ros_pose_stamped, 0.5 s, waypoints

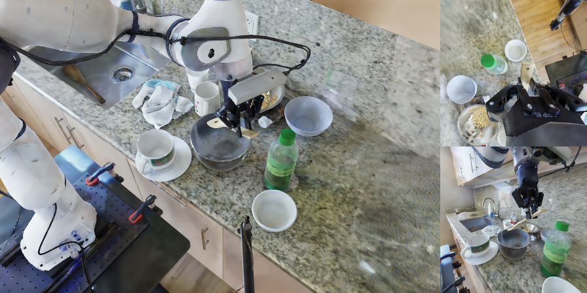R 428 -309 443, -11 -30 -95, -94 34 0, 26. Camera -66 -632 1181, 45 37 -81, 63 -78 -1
pose: {position: {x: 0.4279, y: -0.3094, z: 0.4429}, orientation: {x: 0.566, y: -0.808, z: 0.093, w: 0.136}}
gripper: {position: 0.0261}

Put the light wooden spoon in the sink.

pose: {position: {x: 0.4431, y: -0.1398, z: 0.4925}, orientation: {x: 0.564, y: -0.813, z: 0.086, w: 0.117}}
gripper: {position: 0.0000}
